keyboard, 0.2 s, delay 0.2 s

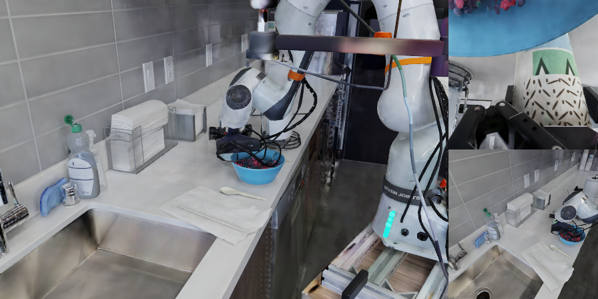R 12 474 1275, -7 64 76, -99 3 -11, 78. Camera 555, 0 37 93, 100 1 0

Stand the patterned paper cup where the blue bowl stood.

-
